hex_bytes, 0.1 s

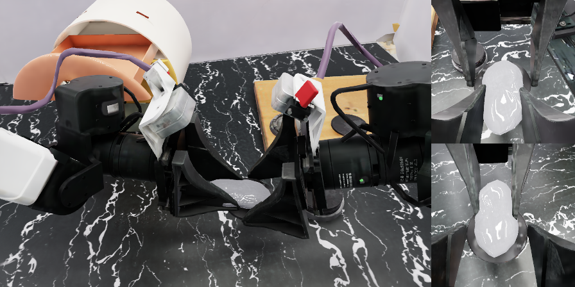R 31 323 252, -95 27 16, 18 2 98, 69. L 2 319 256, 98 11 -14, -14 0 -99, 36. Camera 433, -4 68 73, 100 6 0

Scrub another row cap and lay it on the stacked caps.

800800800800800800627800800800800800800BBD
